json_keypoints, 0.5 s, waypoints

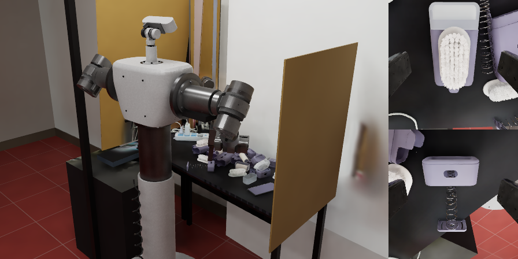R 419 23 86, -6 9 -99, -82 -57 0, 90. L 607 210 106, 1 0 -100, -19 -98 -1, 90. Camera -1029 -1089 894, 72 61 -34, 65 -76 0
{"right": {"points": [427.2, 12.2, 205.4, 464.7, 54.3, 86.0, 374.3, -8.2, 86.2]}, "left": {"points": [606.0, 209.3, 225.8, 596.2, 155.8, 105.5, 617.6, 263.9, 106.1]}}

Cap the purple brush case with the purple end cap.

{"right": {"points": [435.4, 8.1, 150.2, 472.7, 50.4, 31.1, 383.1, -11.4, 30.9]}, "left": {"points": [605.4, 208.9, 155.2, 596.0, 156.7, 34.7, 615.9, 263.1, 35.7]}}
